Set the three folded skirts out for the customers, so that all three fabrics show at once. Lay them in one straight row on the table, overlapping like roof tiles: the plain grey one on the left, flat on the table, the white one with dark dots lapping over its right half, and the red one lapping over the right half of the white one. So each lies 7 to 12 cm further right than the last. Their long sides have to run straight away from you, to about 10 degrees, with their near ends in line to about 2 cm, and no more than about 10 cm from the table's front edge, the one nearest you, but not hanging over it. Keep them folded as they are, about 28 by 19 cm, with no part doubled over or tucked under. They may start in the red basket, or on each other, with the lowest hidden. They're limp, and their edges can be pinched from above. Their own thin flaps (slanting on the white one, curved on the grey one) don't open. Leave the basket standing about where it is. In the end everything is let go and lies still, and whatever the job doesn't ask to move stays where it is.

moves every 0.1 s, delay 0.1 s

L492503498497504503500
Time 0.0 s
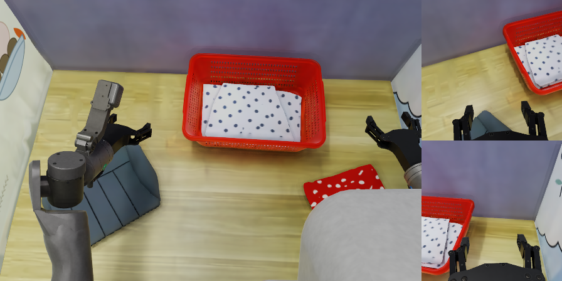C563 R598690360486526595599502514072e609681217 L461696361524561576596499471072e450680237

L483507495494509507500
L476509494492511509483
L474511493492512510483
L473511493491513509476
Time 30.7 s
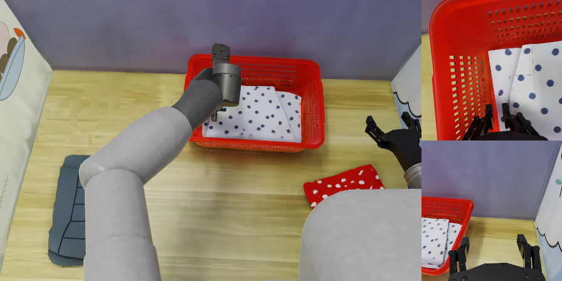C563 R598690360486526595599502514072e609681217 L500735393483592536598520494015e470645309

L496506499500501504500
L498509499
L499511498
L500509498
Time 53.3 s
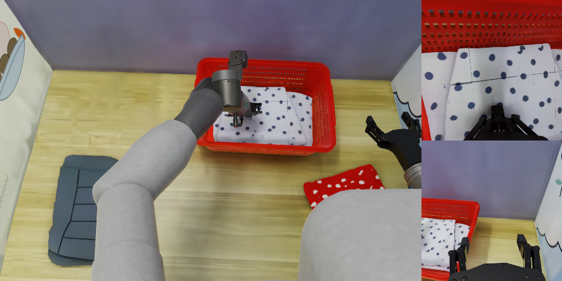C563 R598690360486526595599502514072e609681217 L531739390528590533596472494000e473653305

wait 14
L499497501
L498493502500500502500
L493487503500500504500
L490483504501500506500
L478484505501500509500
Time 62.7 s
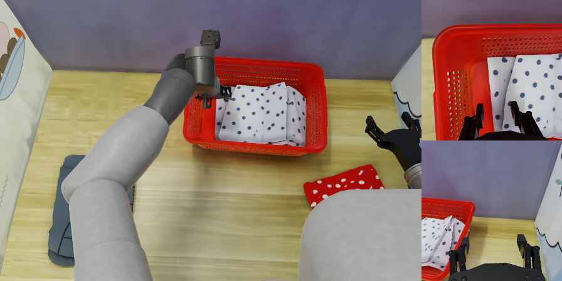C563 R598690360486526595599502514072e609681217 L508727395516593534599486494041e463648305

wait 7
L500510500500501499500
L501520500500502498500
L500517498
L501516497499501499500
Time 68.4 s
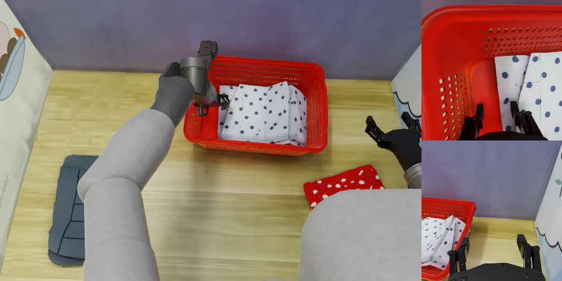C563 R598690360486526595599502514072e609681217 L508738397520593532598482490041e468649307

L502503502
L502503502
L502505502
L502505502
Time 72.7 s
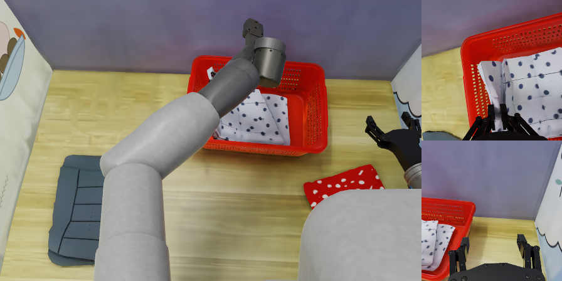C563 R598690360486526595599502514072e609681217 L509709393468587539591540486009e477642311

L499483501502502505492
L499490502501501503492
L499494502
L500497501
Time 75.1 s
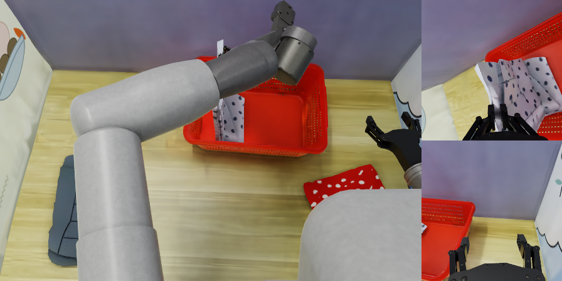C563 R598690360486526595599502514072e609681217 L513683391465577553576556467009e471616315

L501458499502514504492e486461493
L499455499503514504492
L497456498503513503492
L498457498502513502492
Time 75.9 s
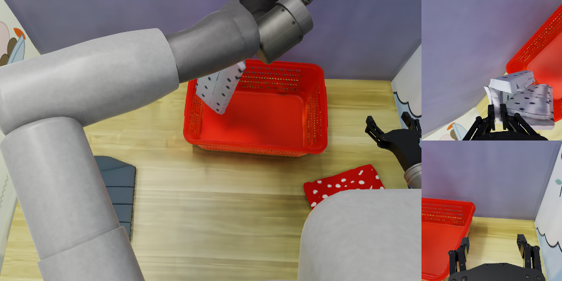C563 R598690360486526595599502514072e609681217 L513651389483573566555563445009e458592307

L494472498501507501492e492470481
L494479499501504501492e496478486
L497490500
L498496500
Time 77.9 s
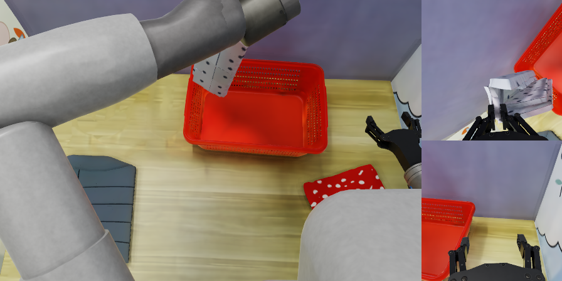C563 R598690360486526595599502514072e609681217 L511641388488572569549565441009e455582300

hold
hold
hold
hold
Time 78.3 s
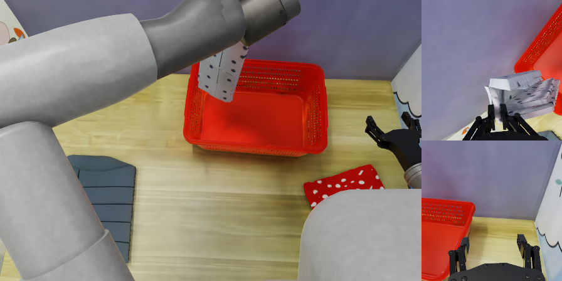C563 R598690360486526595599502514072e609681217 L511641388488572569549565441009e455582300

hold
hold
hold
hold
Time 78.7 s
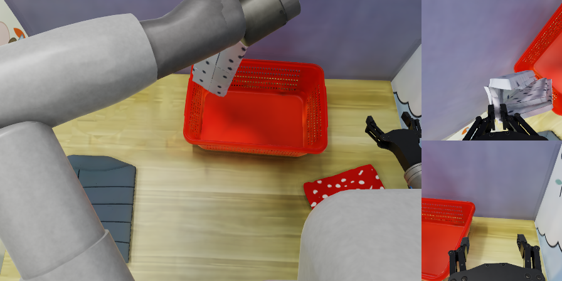C563 R598690360486526595599502514072e609681217 L511641388488572569549565441009e455582300

hold
hold
hold
hold
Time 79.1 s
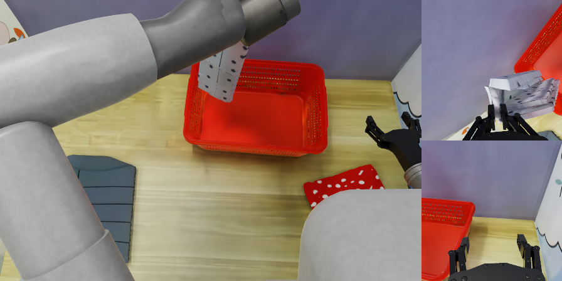C563 R598690360486526595599502514072e609681217 L511641388488572569549565441009e455582300

hold
hold
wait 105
L487501492499503500492
L475501485499507500492
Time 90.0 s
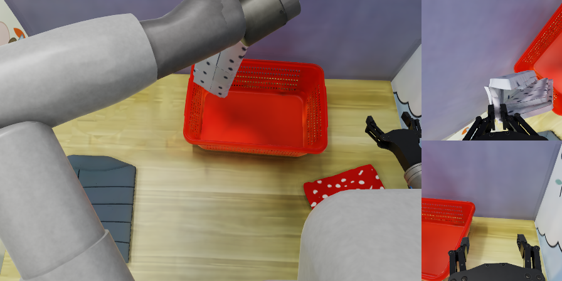C563 R598690360486526595599502514072e609681217 L510641388489572569548565441009e453582299

L472501484499507499492
L473502482499507499492e471491469
L471502481499507499492e472487463
L478500488500504501492
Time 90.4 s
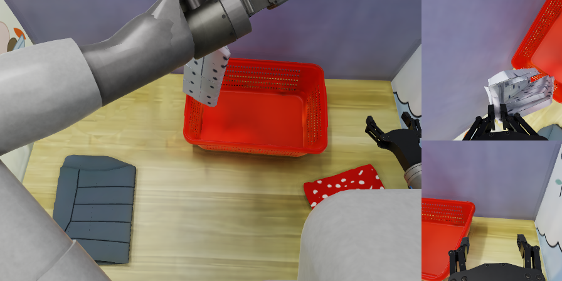C563 R598690360486526595599502514072e609681217 L500641382497573569542563435009e441582290

L479501488499504500492
L475504483499507499492
L472503483499505499492e477501467
L473505482498506499492e478505468
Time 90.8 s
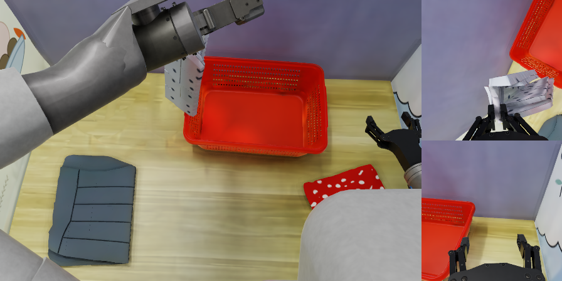C563 R598690360486526595599502514072e609681217 L490642376503573568537563431009e431582279

L471504482499508500492
L471506481498506499492
L473506480498506499492e475533470
L471506480498507499492e474543469
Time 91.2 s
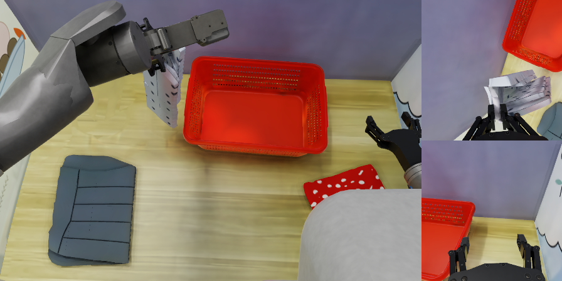C563 R598690360486526595599502514072e609681217 L479644369510575566529561426009e422587266

L475508481498507498492
L476508480498507498492
L474510478498507498492
L477509481498506498492e491548476
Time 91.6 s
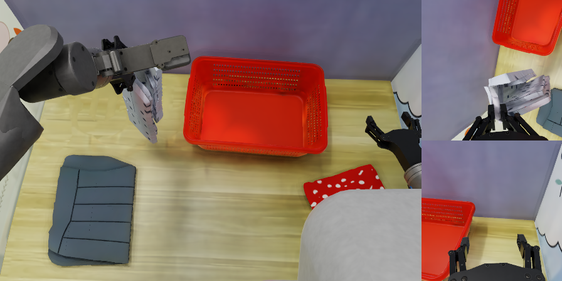C563 R598690360486526595599502514072e609681217 L468647361517576562521559422009e414603254

L480510480498506498492
L478512477498506498492
L482512481498505498492
L484511481498505498492
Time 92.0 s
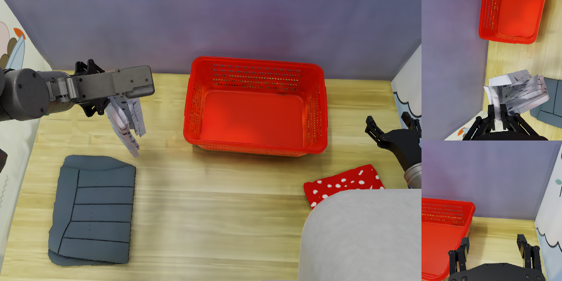C563 R598690360486526595599502514072e609681217 L459652353524578558514556418009e412622244

L481513477498506499492e504519476
L485512482498504499492e503509479
L485516480497503500492
L485519475496505500492
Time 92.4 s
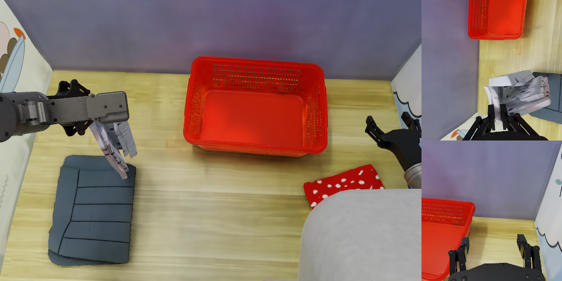C563 R598690360486526595599502514072e609681217 L453655346528579555509555417009e413629237

L490514481497503499492
L492512484498502499492e503498481
L493514482498503500492e503494478
L493513484498502500492
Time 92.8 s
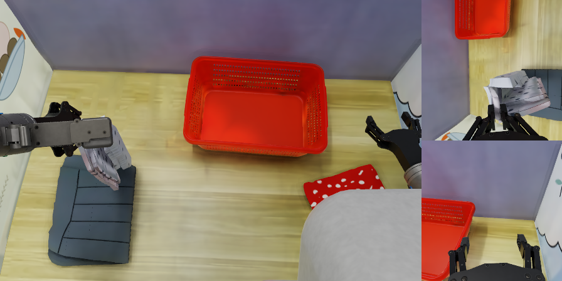C563 R598690360486526595599502514072e609681217 L448661337532581550504551414009e415633229

L496511487498502500492
L497510488498502500492
L497510489498502500492e501489487
L499506493e500483489
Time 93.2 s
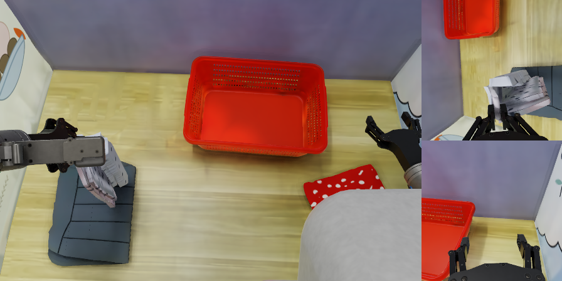C563 R598690360486526595599502514072e609681217 L447665332533582547501549413009e417633224

L498506493
L499506493
L499505494499501499492
L499505495e500486493
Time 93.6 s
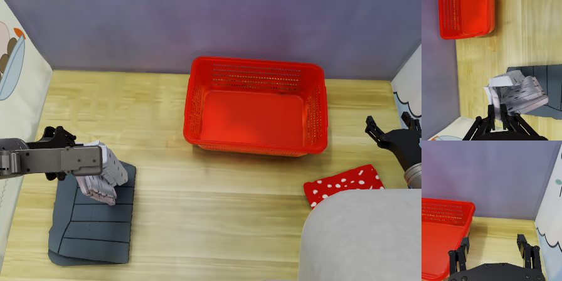C563 R598690360486526595599502514072e609681217 L446667330534582546500549413009e417630221

L499506494499501500492e500482493
L498507493
L500504495
L500501498
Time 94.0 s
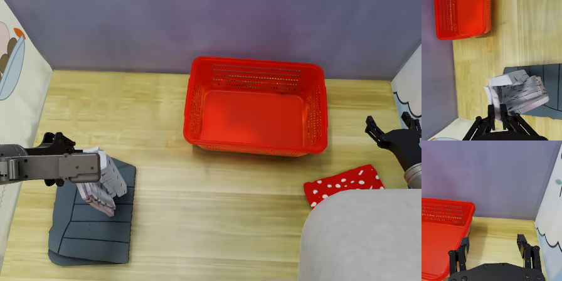C563 R598690360486526595599502514072e609681217 L445669328534583545500548412009e417626218

Le499493500
Le499493500
hold
hold
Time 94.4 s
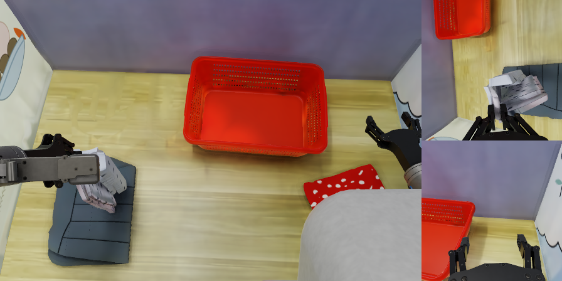C563 R598690360486526595599502514072e609681217 L445669327534583545500548412009e417625217

hold
hold
hold
hold
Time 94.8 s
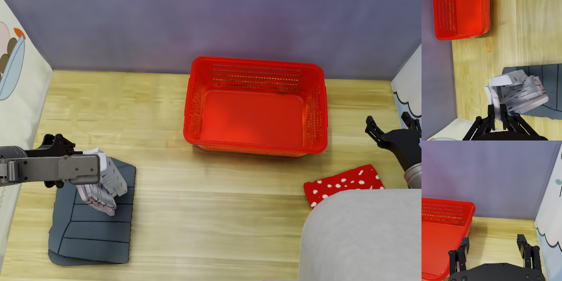C563 R598690360486526595599502514072e609681217 L445670327534583545500548412009e417625218

hold
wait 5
L503503500
L506506500
L510508499
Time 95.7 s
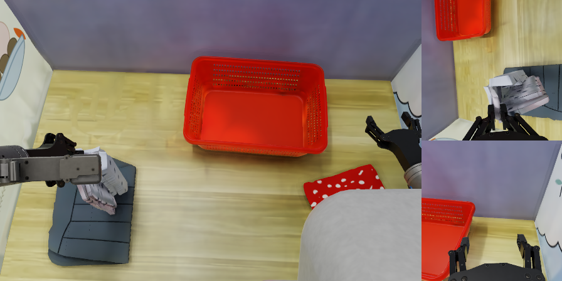C563 R598690360486526595599502514072e609681217 L446670328534582545499548412009e417624218

L513508499e498489501
L517507499e498487502
L519506498
L520504498
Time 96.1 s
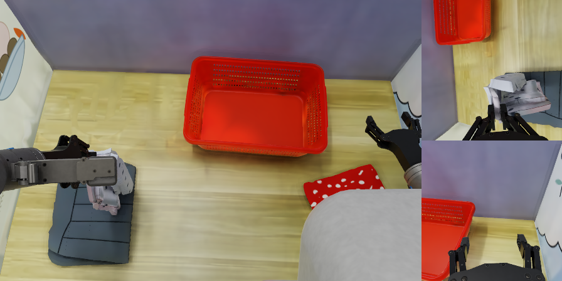C563 R598690360486526595599502514072e609681217 L451672328534582545500549413009e417621218

L521503499
L521504498
L521505498e497492507
L520505498e497491507
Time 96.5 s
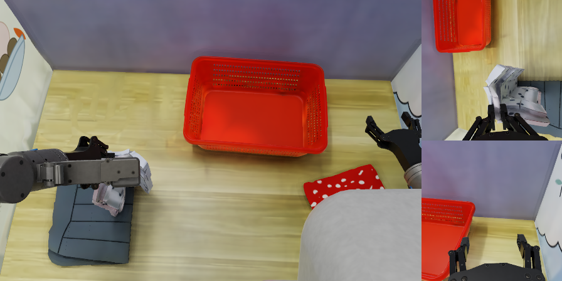C563 R598690360486526595599502514072e609681217 L460673328534582545500548413009e416620220

L517504498
L513503499
L510502499
L509502499
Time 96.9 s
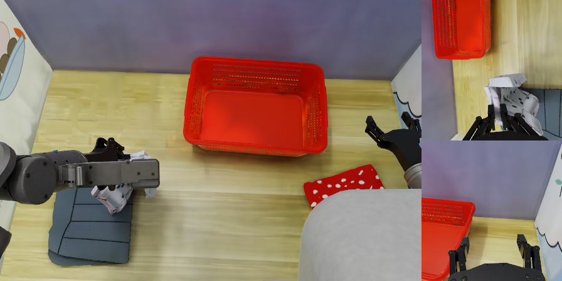C563 R598690360486526595599502514072e609681217 L466673327534582545499548412009e415618222

L508502499
L507503499
L506503499
L506503498
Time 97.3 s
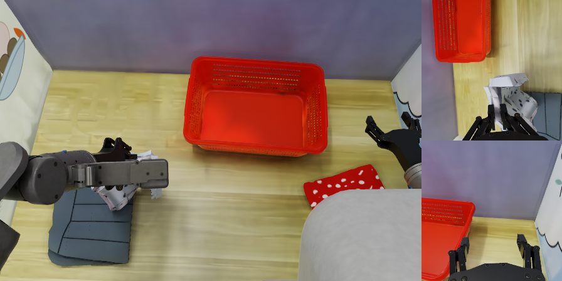C563 R598690360486526595599502514072e609681217 L469674328534582545499548412009e415618224

L506502498
L504502499
L502502499
L500502499
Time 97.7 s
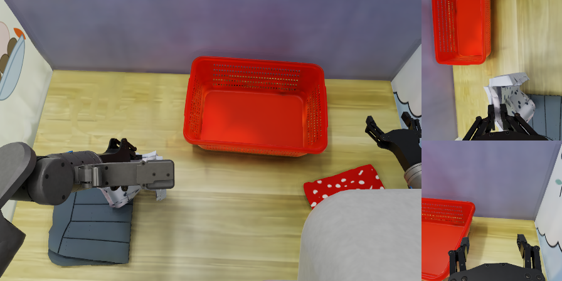C563 R598690360486526595599502514072e609681217 L471674327534582545499548412009e414618224

L500502499
L500502499
L500502499
hold
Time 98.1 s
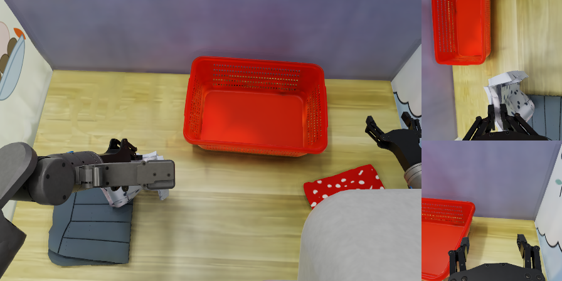C563 R598690360486526595599502514072e609681217 L471674327534582545499548412009e414618225

hold
hold
hold
hold
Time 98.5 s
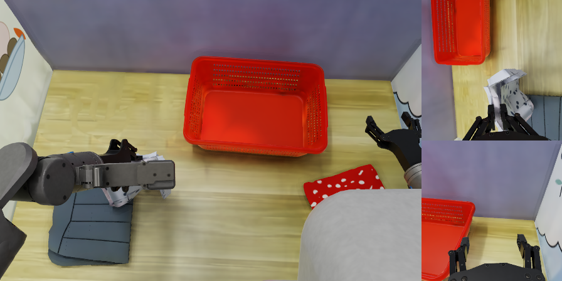C563 R598690360486526595599502514072e609681217 L471674327534583545500548412009e414618225

hold
hold
L499504504
L499507509
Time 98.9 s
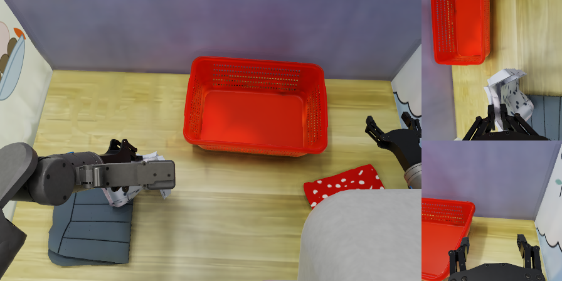C563 R598690360486526595599502514072e609681217 L471675327534583545500548412009e414618225

L499509513499500501492
L499510515499499502492
L497509522500498502492
L496508526500497502492
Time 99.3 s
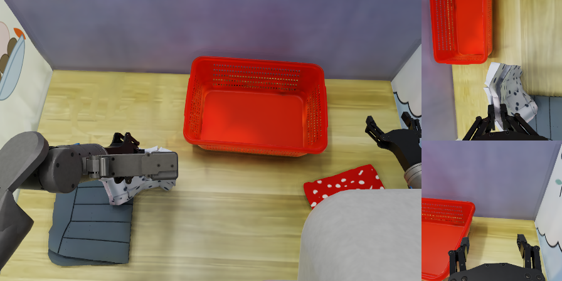C563 R598690360486526595599502514072e609681217 L471677332533583545499547412009e413617231

L495507532500497502492
L495507535500497502492
L495506529500497502492
L495509528500497501492
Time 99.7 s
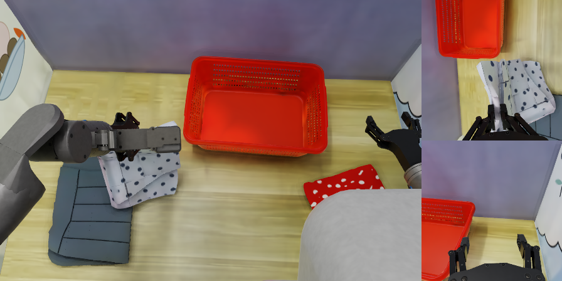C563 R598690360486526595599502514072e609681217 L470681345528584546502548412009e412617245

L495512531500497501492
L495512527499497501492
L496512523
L496512520
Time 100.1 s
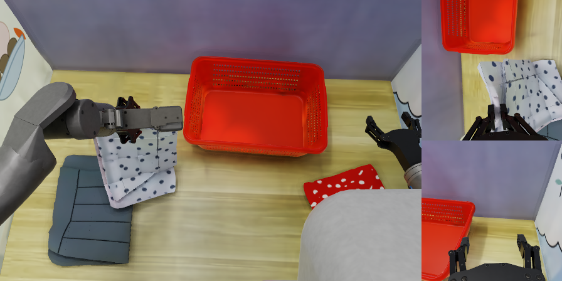C563 R598690360486526595599502514072e609681217 L469685356526585547504547412009e413616256

L497512517500499500492
L498510514
L498507511
L498504506
